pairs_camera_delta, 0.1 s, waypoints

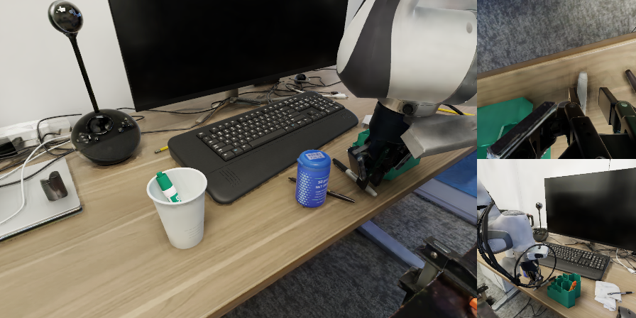R 251 42 551, -3 76 65, -95 19 -27, 28. Camera 368, -4 -84 -54

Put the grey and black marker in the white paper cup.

position x=+3 y=+4 z=+8 rotation rx=+1.6 ry=+0.4 rz=-0.7 grip=+1
